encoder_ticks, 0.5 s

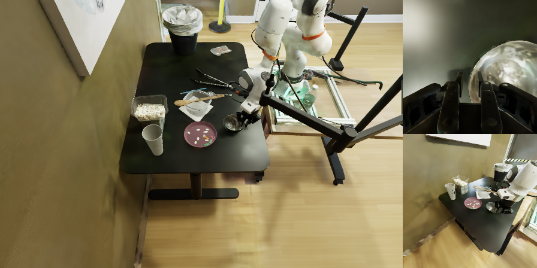R joints 49 22 -14 -151 -91 180 35, 261 255 47, 16 0 -99, 99 2 16, 24. Camera 464 1075 1037, 3 -60 -80, -100 -5 0
2604,2301,1888,334,1011,4097,2445,24

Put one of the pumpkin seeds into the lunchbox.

2406,2127,2128,254,1735,3969,1740,25
